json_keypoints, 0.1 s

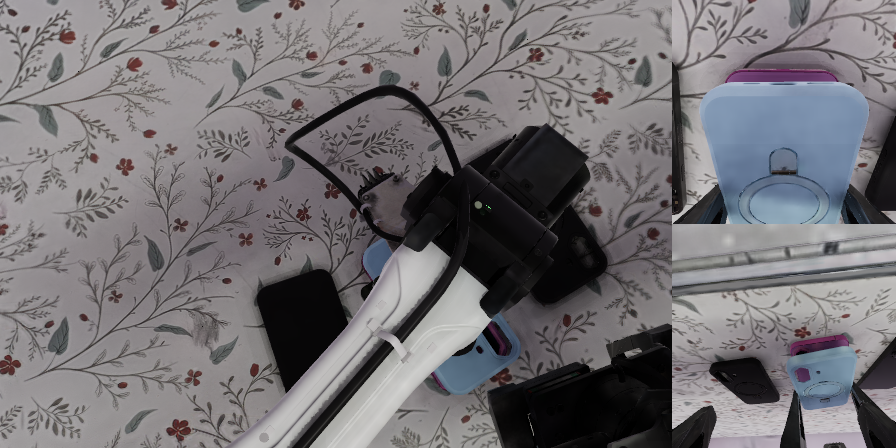R 95 -98 97, 37 -2 -93, 8 100 1, 95. L 198 -52 40, 2 -4 -100, 14 -99 4, 75. Camera 126 83 746, 23 -11 -97, -42 -91 1
{"right": {"points": [50.9, -95.5, 209.1, 90.1, -155.4, 97.0, 99.5, -41.2, 97.9]}, "left": {"points": [195.6, -47.6, 160.1, 204.2, -99.1, 42.1, 191.2, -5.0, 38.4]}}

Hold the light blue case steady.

{"right": {"points": [50.9, -95.6, 209.2, 90.1, -155.5, 97.0, 99.4, -41.2, 97.9]}, "left": {"points": [200.3, -48.7, 147.4, 204.2, -77.6, 27.8, 197.9, -23.4, 27.0]}}
